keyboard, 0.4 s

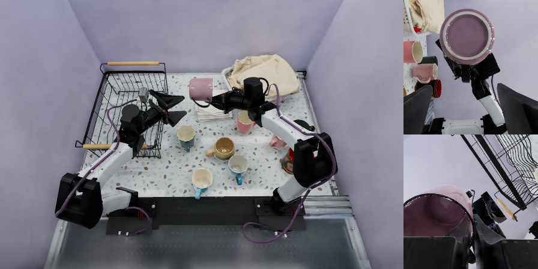R 14 703 550, -82 34 45, 1 80 -60, 6. L -86 671 499, 73 1 69, 1 -100 1, 86. Camera 957, -1 87 49, 100 1 0

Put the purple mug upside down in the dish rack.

R> r1 x6
